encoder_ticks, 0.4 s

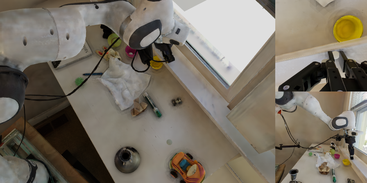R joints 3 22 -15 -98 2 131 20, 693 -148 87, 18 -12 -98, 52 85 0, 15. Camera 234 -392 812, 33 30 -90, 65 -76 -1
2076,2297,1874,935,2068,3542,2274,15

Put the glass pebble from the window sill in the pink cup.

2096,2275,1893,953,2065,3470,2310,3
